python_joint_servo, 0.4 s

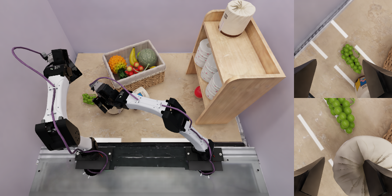R joints 67 136 122 -29 8 7, 269 251 109, 41 60 -69, 83 -56 -1, 70. L joints 13 82 83 -52 -22 -26, 333 431 246, 48 50 -72, 72 -69 0, 84. Camera -159 8 945, 48 0 -88, 0 -100 0
right.servo_j([1.167, 2.380, 2.135, -0.508, 0.133, 0.117])
right.gripper.move(0.070)
left.servo_j([0.234, 1.432, 1.447, -0.905, -0.388, -0.448])
left.gripper.move(0.084)

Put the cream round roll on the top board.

right.servo_j([1.165, 2.379, 2.128, -0.505, 0.135, 0.113])
right.gripper.move(0.029)
